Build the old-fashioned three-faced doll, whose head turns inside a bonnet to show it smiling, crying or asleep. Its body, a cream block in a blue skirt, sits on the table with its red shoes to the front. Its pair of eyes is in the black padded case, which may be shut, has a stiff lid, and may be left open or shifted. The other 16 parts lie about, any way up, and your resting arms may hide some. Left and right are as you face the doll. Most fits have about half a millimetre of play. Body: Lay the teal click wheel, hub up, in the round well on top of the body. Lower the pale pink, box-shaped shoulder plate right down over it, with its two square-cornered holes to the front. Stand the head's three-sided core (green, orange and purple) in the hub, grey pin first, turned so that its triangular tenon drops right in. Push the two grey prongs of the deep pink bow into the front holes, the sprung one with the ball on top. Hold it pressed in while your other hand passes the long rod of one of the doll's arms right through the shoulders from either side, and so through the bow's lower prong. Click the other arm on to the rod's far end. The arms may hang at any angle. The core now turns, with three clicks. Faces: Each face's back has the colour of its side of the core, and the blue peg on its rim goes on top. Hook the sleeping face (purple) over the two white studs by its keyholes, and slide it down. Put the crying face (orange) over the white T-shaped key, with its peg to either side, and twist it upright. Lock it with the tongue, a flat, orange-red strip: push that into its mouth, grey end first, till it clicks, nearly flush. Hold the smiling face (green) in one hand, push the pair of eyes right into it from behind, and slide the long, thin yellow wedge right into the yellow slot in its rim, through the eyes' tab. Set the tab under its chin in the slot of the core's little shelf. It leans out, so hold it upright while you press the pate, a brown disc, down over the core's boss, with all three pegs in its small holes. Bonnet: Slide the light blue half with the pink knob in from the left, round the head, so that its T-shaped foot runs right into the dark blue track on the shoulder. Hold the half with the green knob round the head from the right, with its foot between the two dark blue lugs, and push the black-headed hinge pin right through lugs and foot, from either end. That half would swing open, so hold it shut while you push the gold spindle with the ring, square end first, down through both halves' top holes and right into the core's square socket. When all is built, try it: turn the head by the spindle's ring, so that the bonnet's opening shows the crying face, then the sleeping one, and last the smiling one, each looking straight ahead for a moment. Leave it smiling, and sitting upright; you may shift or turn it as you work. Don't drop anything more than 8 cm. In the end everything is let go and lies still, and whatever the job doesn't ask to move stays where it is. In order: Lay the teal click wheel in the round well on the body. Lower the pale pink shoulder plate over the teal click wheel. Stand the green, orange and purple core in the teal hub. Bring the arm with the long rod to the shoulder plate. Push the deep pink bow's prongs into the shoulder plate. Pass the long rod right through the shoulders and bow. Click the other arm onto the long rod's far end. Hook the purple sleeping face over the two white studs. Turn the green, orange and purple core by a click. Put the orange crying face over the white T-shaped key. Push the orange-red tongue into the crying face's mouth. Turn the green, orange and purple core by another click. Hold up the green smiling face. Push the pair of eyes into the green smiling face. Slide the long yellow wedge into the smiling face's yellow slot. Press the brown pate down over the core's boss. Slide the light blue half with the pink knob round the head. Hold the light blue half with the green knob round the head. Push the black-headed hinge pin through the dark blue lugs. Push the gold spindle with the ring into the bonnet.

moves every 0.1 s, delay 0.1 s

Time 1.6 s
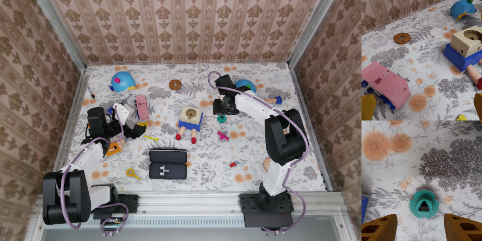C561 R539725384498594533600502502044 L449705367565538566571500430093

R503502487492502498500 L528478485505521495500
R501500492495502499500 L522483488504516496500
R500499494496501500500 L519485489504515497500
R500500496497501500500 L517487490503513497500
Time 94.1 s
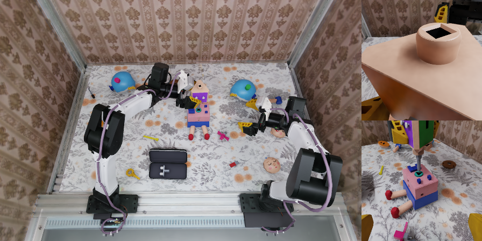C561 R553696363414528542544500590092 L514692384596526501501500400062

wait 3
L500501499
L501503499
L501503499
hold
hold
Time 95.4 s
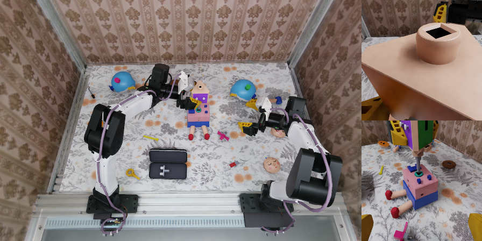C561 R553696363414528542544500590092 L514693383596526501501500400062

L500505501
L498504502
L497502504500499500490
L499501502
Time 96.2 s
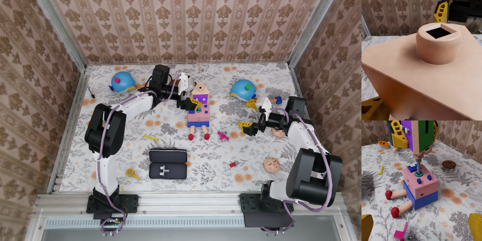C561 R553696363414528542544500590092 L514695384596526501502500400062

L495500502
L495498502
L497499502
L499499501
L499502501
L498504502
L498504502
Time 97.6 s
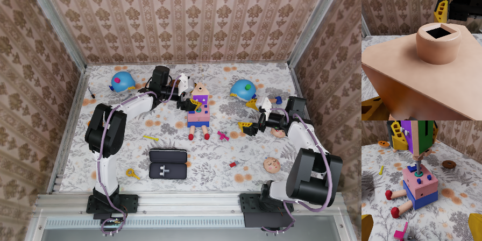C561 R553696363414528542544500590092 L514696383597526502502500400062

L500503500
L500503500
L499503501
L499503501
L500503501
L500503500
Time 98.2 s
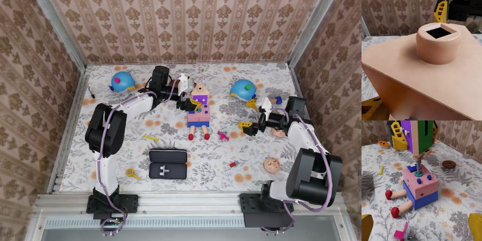C561 R553696363414528542544500590092 L514696384597526501501500400062

hold
L499493500
L500489499
L500489499
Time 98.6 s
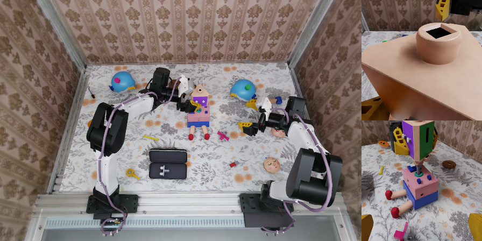C561 R553696363414528542544500590092 L514699384596527501502498400062

L500492499
L499495499
L499497499
L499500499
L500504499
L500508499
L500512500
L500515500
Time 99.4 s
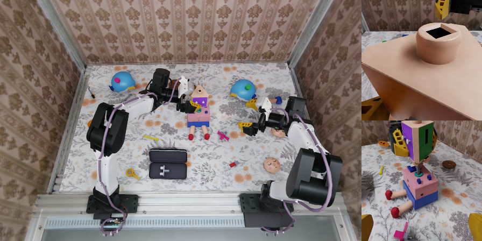C561 R553696363414528542544500590092 L514700384596527502502499400062

L501517501
L501518501
L500518500
L500516500
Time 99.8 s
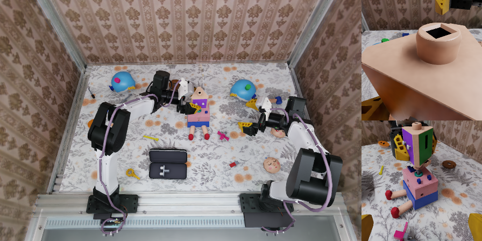C561 R553696363414528542544500590092 L514703384596527502502500400062

L500515500
L500516500
L500514500
L500511500
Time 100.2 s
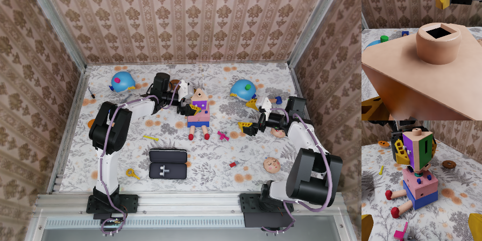C561 R553696363414528542544500590092 L514706384596527502502500400062

L500508500
L500507500
L500506500
L500503500
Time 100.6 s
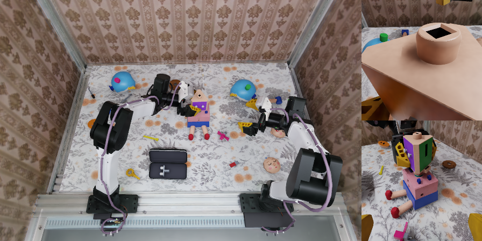C561 R553696363414528542544500590092 L514707384596527502502500400062

hold
hold
L500501500500500500514
L500501500500500501511
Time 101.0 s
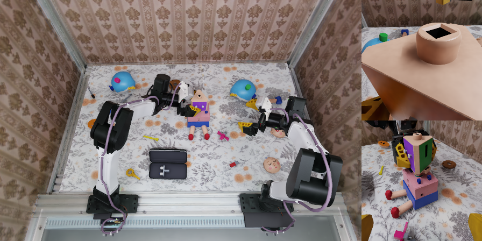C561 R553696363414528542544500590092 L514708384596526502502500400062

L500501500500500501510
hold
hold
hold
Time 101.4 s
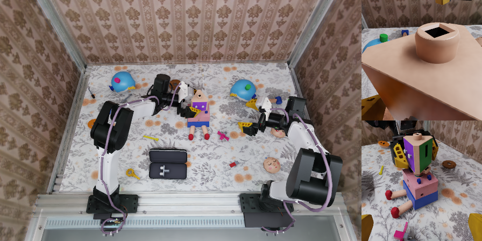C561 R553696363414528542544500590092 L514708384597526502501501400073

hold
hold
L493500500
L485497501
L474493501
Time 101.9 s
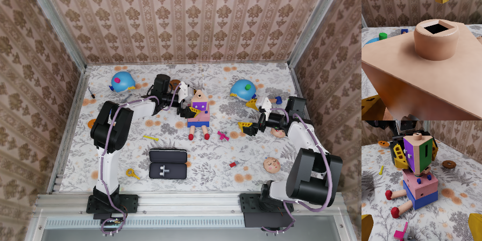C561 R553696363414528542544500590092 L514708384596527502502501400073

L466488499
L462483494
L460476493
L462474491499499500500
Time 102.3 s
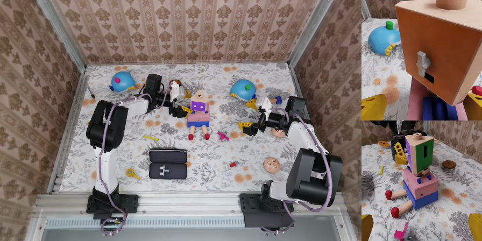C561 R553696363414528542544500590092 L503711386596529504505498400073

L465477490495496502500
L470486488489492505500
L474492490485489507500
L475497492483485509500
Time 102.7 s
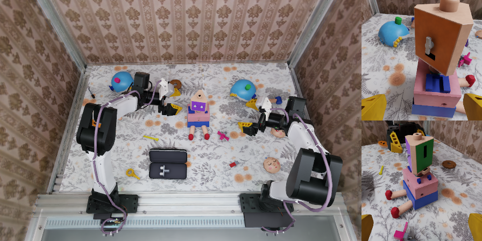C561 R553696363414528542544500590092 L493707386595531507510494401073

L474499495481482510500
L472499497481480510500
L471499499481479510500
L470500499481478510500
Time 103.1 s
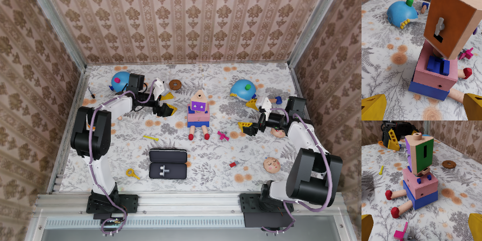C561 R553696363414528542544500590092 L485709386589542515526479406073

L470501499481477510500
L470501498481477510500
L470500498481476510500
L469500498482476509500
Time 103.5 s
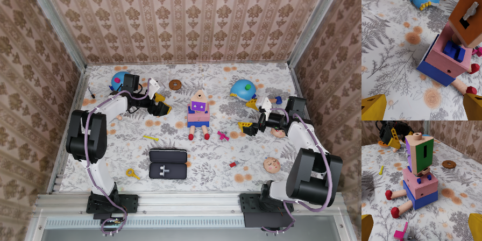C561 R553696363414528542544500590092 L477712386581554523546467418073

L469500498482475509500
L468500498483475509500
L468500498484474509500
L468498499485474509500
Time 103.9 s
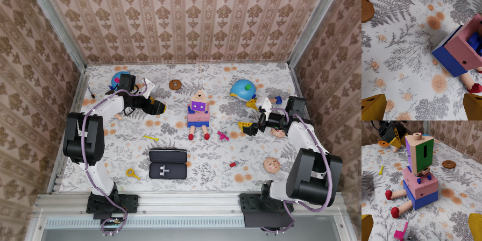C561 R553696363414528542544500590092 L470715387571564528563460433073

L467497500486474509500
L467496500487473510500
L467494502488473510500
L467491504490472510500
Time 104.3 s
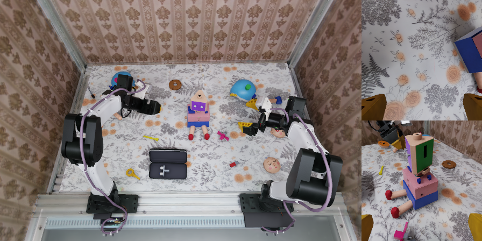C561 R553696363414528542544500590092 L460720385556577530581457459073

L466488506491472510500
L465487507492471510500
L465488506493471510500
L465490505493471511500
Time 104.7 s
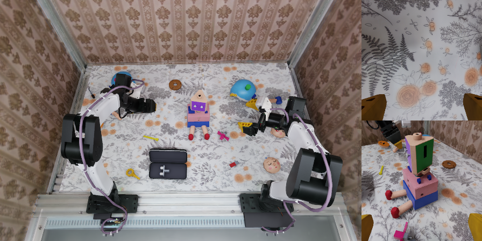C561 R553696363414528542544500590092 L452722386541586531591462485073

L464492504493471512500
L463493505494470512500
L462495505494470512500
L461499504493469513463
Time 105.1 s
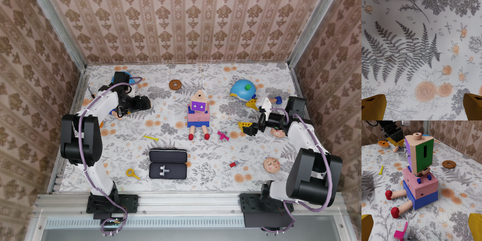C561 R553696363414528542544500590092 L444722386525591532595470510073

L461501504493469513463
L461503503494470514481
L460503501494470515500
L459502501495469515500
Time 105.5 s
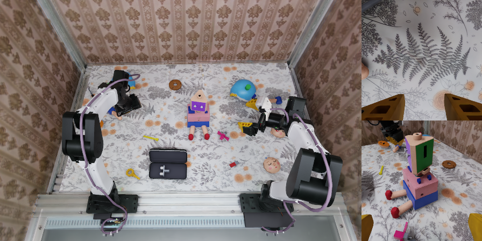C561 R553696363414528542544500590092 L435724387508595529592482535036

L458501502496469516500
L459500501498471516500
L462499500499474515500
L467498499499477514500
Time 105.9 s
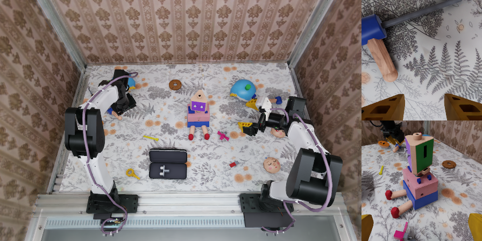C561 R553696363414528542544500590092 L426727388490597524582494557036

L475495500500483511500
L478494500500485510500
L479493499501486510500
L478494500501487510500
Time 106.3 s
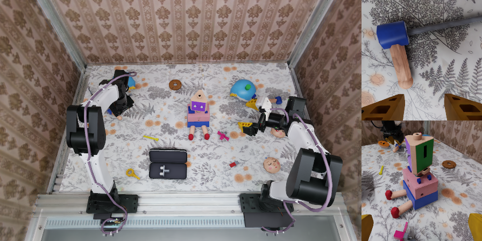C561 R553696363414528542544500590092 L421729388480596521574501567036

L478495499500487510500
L479495500500487510500
L479494500500488510500
L482493499501490509500
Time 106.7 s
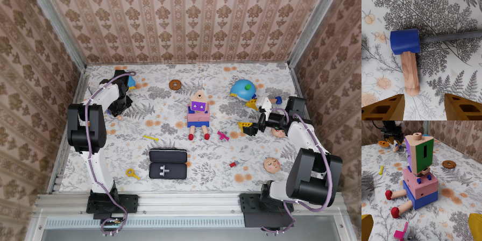C561 R553696363414528542544500590092 L418730388474595519568504573036

L484492498501492507500
L487491498501493506500
L488492498500494506500
L489492498500495506500
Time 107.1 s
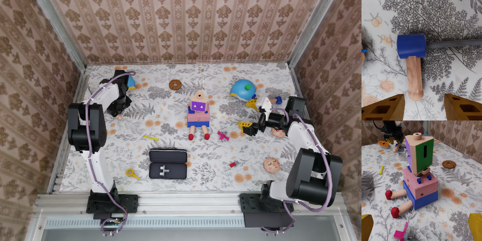C561 R553696363414528542544500590092 L417730388472594518566505575036

L489492498500495506500
L491493499500496505500
L493495499500497503500
L496497499
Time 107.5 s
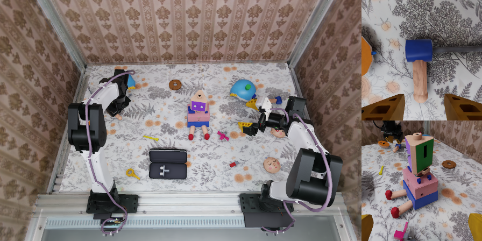C561 R553696363414528542544500590092 L414728388467593517562508578036

L498500499
hold
hold
hold
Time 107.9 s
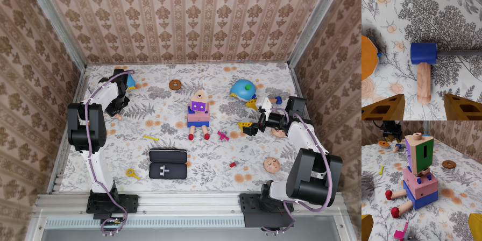C561 R553696363414528542544500590092 L413728388466593516561509579036

L500505501
L498509502
L497513503
L496516504
L496518504500501498500
L497519505
L497520505500502498500
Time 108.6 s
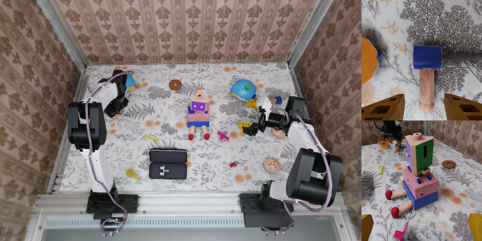C561 R553696363414528542544500590092 L411731388466593514560510580036

L499522504500503498500
L501518503500504498500
L501517503500504498500
L501515503501504497500
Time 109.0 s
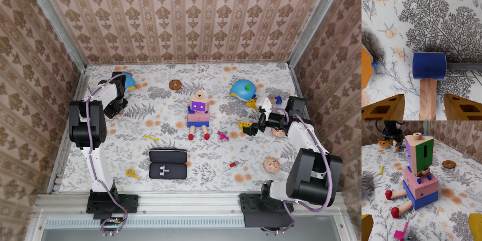C561 R553696363414528542544500590092 L410734389465593513559511580036

L501517503500503497500
L501518502500503497500
L502518503500503497500
L503517503501504497500
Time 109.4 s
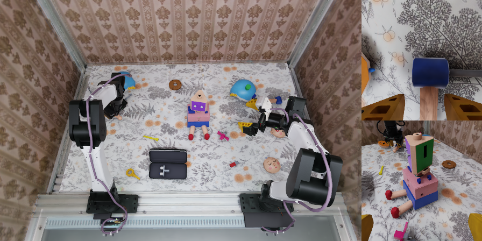C561 R553696363414528542544500590092 L408737389465593513559511580036

L504515502501504497500
L504513501500504497500
L505511501500504497500
L505510501500503497500
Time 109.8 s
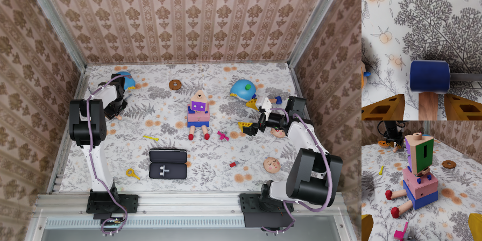C561 R553696363414528542544500590092 L408738390465593513559511580036

L505509501501503497500
L505509501500503497500
L505508501500503497500
L504505501500502498500
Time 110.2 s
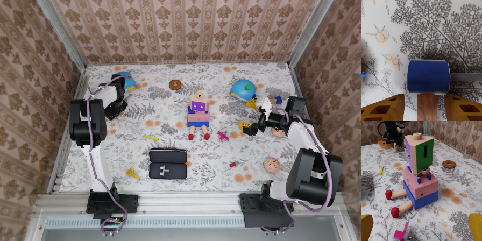C561 R553696363414528542544500590092 L408739390466593514560510580036

L502503500
hold
hold
hold
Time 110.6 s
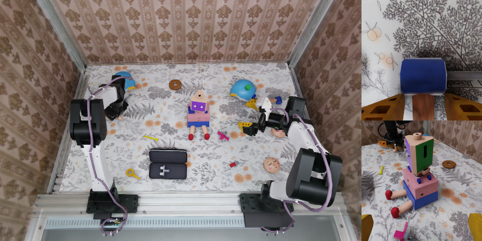C561 R553696363414528542544500590092 L409741390468594515562509578036

hold
L500499499500500500464
L500499499500500500464
L500499499500500500483
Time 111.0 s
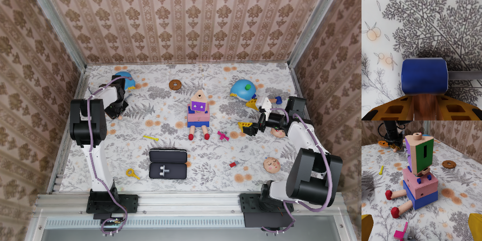C561 R553696363414528542544500590092 L409741390468594515562509578017

L500499499500500500483
L500499499500500500483
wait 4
R499501496495506502500 L500484499
R499502492491512503500 L500469498
R499501493492511502500 L500469500
R500497497492514502500 L506460498502506496490
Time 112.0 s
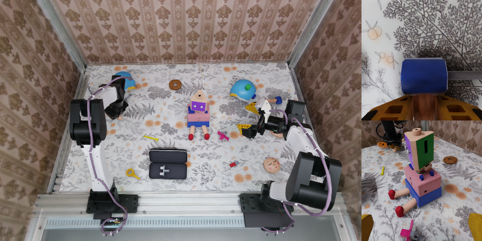C561 R553699361415529544548508587092 L409740389468594513562510578018

R501498501489516503500 L511453498505511492490
R499504498483518503500 L516453497507516488490
R499503500481518502500 L519460493507520486490
R499504502479517501500 L522472489506522486490
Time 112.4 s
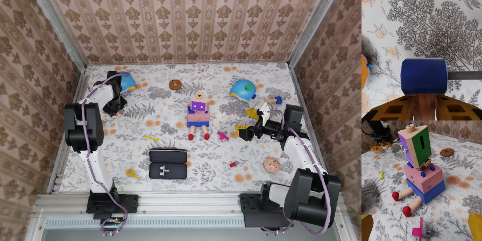C561 R551699358420533550558520579092 L412731388477595520569502572018

R499508501476517501500 L524478490507524486490
R499511499474516501500 L526477494510525486490
R500509498473515500500 L526472501514525486490
R500505500475515499500 L525470504516525487490
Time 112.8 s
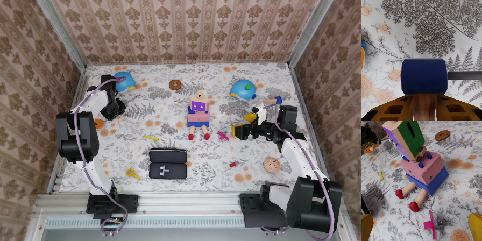C561 R549703357425544550566539565092 L417728381494597523582492557018

R499503500475515498500 L525470505518525488490
R499506499475516496500 L525470504518525488490
R499509499474517495500 L525470504519525489490
R500511499474518493500 L525469505521525489490
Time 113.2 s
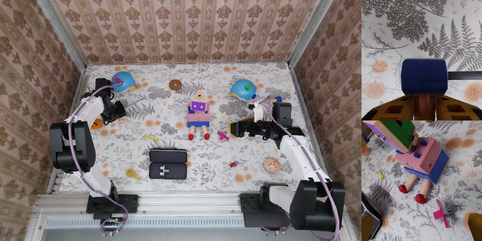C561 R547704356431556545572551547092 L423724378511594531590478537018

R501513499474518492500 L525469505522525490490
R502513499475520490500 L525468505523525490490
R502512499477520489500 L525467506524525490490
R502512498478521487460 L525466505524525491490
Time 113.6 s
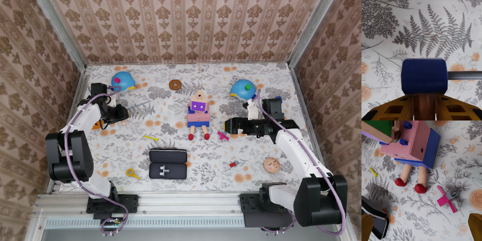C561 R544707355440571537580555524092 L428721375526588539593466514018

R503512499479522486460 L525466505525525491490
R504512499481523484460 L525465504526525492490
R505512499483524482479 L525465503527525492490
R505512499486525480488 L525465503527525493490
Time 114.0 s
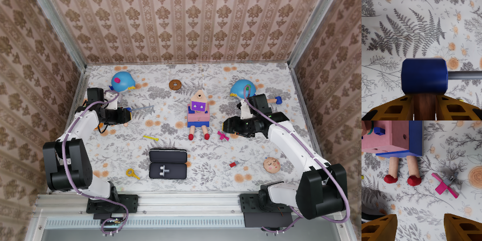C561 R541711353454584528588547501039 L433717372541580544591460489018

R506512500488525479500 L525464503528524493490
R507511500491526478500 L524464502529524493490
R508511500493526476500 L524464501529524493490
R508510500497526475500 L524463501530523493490
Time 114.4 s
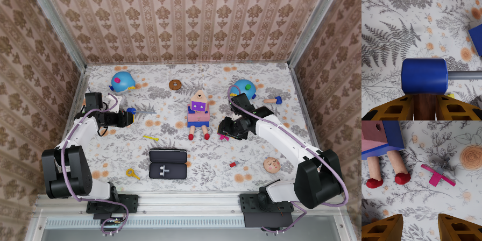C561 R537716351474594522593530480033 L439714370554570548584459464018

R508509500500526474500 L524463500530523493490
R509509501505526474500 L524463498531523494490
R509508502508525473500 L523462498531523494490
R510507502513523474500 L523462497532522494490
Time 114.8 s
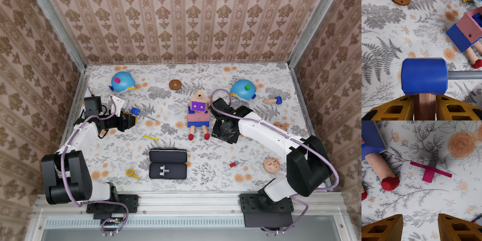C561 R534720349498598522592510463033 L444710368566558549574465442018

R509505503516522474500 L524462496532522494490
R510503504521520475500 L524463495532522494490
R509502506523518477500 L524463495532522495490
R512497508520514482500 L519466497527517495490
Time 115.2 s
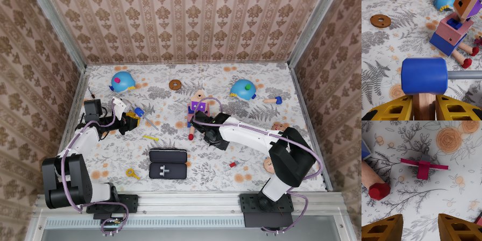C561 R531726347521593530587496450033 L449706366575545548562476425018

R512495509520511484500 L518467496525516496490
R512493509520509485500 L518468495524515496490
R509495506520507485500 L518470494523515496490
R509495505517505487500 L516472494520513496490
